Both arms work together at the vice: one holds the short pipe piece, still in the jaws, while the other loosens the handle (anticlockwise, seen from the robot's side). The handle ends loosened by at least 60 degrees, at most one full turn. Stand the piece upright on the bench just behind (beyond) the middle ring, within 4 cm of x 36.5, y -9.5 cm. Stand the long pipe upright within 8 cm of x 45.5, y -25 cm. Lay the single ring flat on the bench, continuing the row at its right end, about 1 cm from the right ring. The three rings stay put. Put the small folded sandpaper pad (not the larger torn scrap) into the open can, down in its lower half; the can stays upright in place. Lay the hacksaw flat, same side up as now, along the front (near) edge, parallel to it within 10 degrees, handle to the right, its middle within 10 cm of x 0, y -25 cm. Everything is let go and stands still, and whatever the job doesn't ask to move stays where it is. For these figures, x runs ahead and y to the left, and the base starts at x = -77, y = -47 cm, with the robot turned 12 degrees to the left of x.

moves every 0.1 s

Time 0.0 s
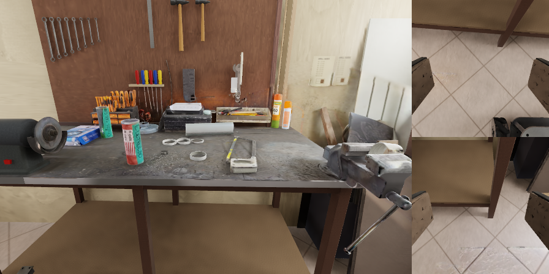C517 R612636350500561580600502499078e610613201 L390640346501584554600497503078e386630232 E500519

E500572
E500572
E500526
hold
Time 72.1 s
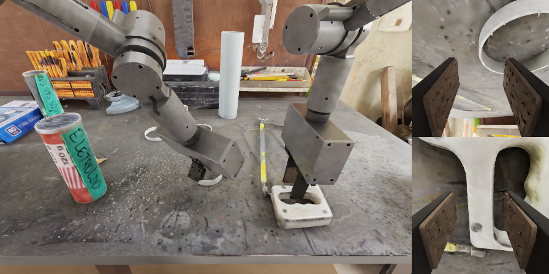C531 R552583325500600501497501400037e573458250 L514579338535582545422500562035e418460282 E500532

R500503500 L501504500500500500489
R500502500 L500505500500500500489
L500504500
R500502500 L500504500
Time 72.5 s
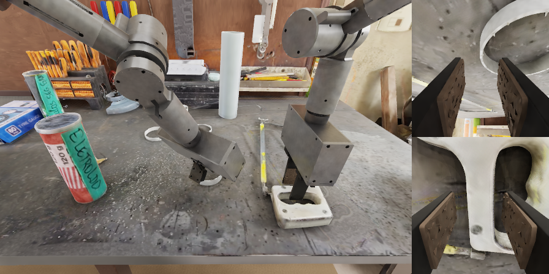C531 R552583325500600501497500400037e573458251 L514580338536582545422500562026e420460282 E500532

L500504500
R500502500 L500504501
L500503500
L500503500
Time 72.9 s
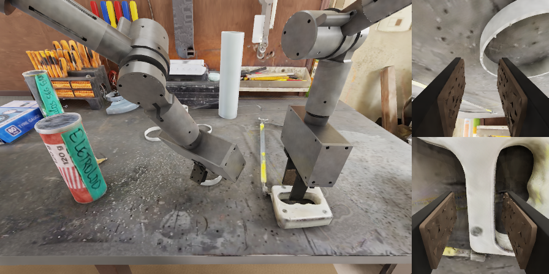C531 R552584325500600500497500400037e573459251 L515581338536582545422500562025e421461282 E500532

R501501500 L500503500
R501502500 L500503500
L500504500
L500503500
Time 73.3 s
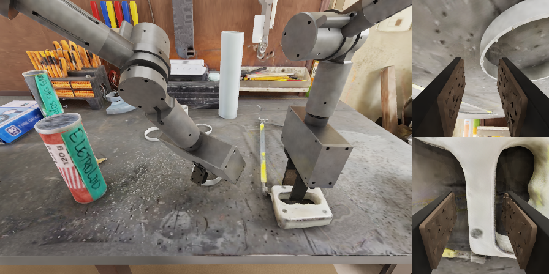C531 R552584325500600500497500400037e573459251 L515582338536582545422500562025e422461281 E500532

R500501500 L500503500
R500502500 L500503500
L500503500
L500503500
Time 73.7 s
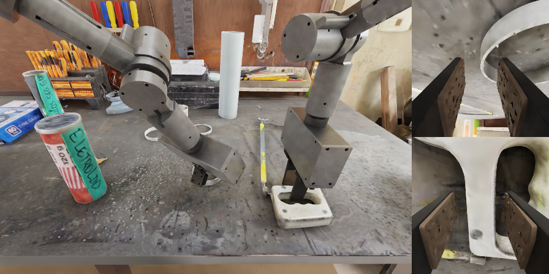C531 R552585325500600500497500400037e573459251 L515583339536582545422500562025e423461281 E500532

L500502500
hold
hold
hold
R500501500500500500471 L500501500500500500475
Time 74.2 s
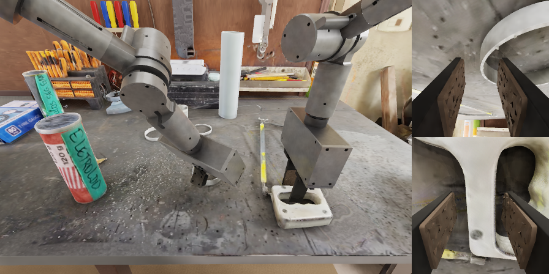C531 R552585325500600500497500400037e573459251 L515584339536582545422500562025e423461281 E500532

R500501500500500500471 L500501500500500500475
R500500500500500500487 L500500500500500500494
R500500500500500500487
R500501500500500500487
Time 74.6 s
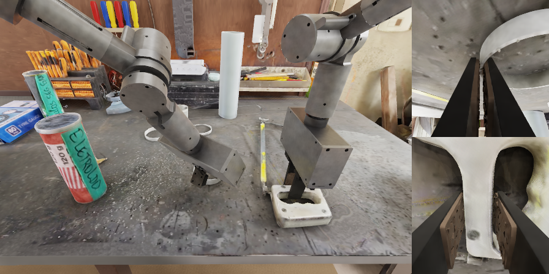C531 R552585325500600500498500400022e573459251 L515584339536582545422500562002e423461281 E500532

hold
R500494500 L500495500
R500488500 L500490500
R499487500 L500488500
R500488501 L500490500
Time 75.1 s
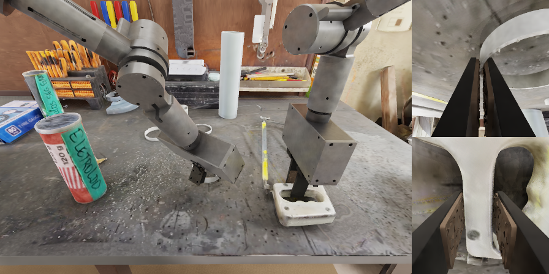C531 R552582324501600499497499400022e573458250 L514582338535582545421500562002e420461282 E500532

R500488500 L500490500
R500487500 L500489500
R500486501 L500488500
R500488501 L500489500
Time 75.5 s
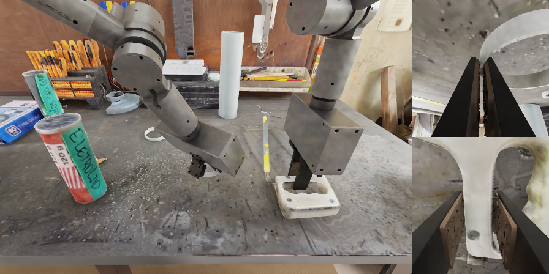C531 R553576324501600499497500400022e575458247 L514577338535582545421500562002e417460282 E500532

R500494500 L501495500
L500499500
hold
hold
L502499505e502501502
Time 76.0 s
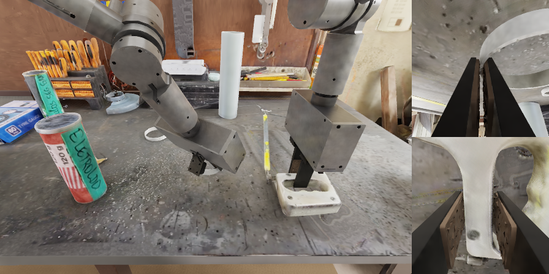C531 R552575324501600500498500400022e576458247 L514575338535582545422500562002e416460283 E500532

L507496518500498500499e506504507
L512491534e511507513
L515490548499497501499e516511519
L517488559499496500499e520515524
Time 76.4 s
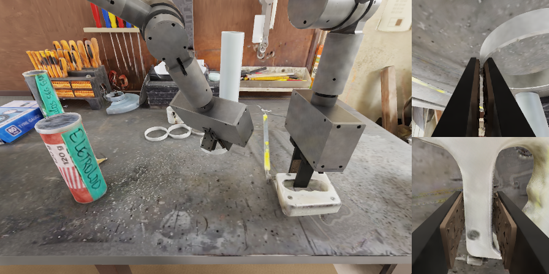C531 R552575324501600500498500400022e576458247 L520570355534582546420500560002e421464288 E500532

L516490564499497500499e521519527
L515489567e521522529
L513491565e521524529
L512492559499500500499e520525527
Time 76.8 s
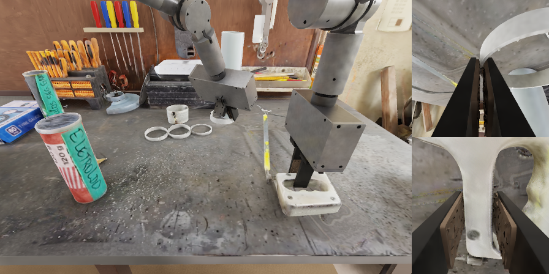C531 R552575324501600500498500400022e576458247 L527564383533582546419500558002e429472300 E500532

L511493551499502500499e517524524
L509494542500503499499e513522520
L506497530e509516514
L503499516500501500499e506510508
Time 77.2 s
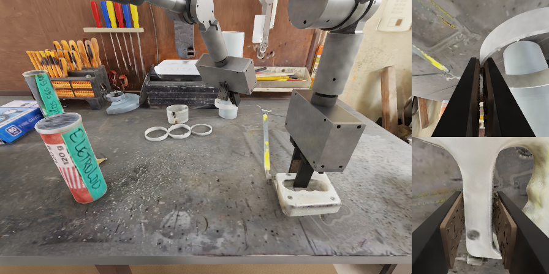C531 R552575324501600500498500400022e576458247 L531561399535582545421501561002e435480307 E500532

L501500506e502504503
hold
hold
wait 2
R499500499500495500490
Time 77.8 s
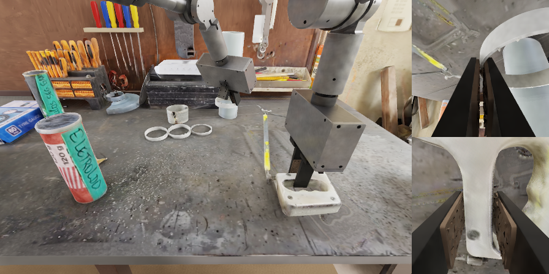C531 R552575324501600500499500400022e576458247 L531561400535582545421501561002e436481308 E500532

R499500499500490500490
R498501498500486500490
R498501497500483500490
R498501497500482500490
